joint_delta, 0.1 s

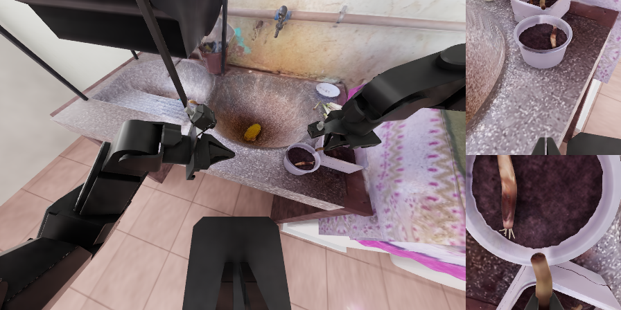R joints -97 60 111 -119 -73 37 70, 421 -246 90, 2 0 -100, 99 13 2, 6. L joints 17 -30 -25 133 63 -24 -69, 367 32 139, 16 -87 -47, -99 -17 -1, 1. Torso joints 60. Base. Camera 217 26 398, 50 0 -87, 0 -100 0

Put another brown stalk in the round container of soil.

R520468500480498430506497 L500500500500500500500501 B500500500
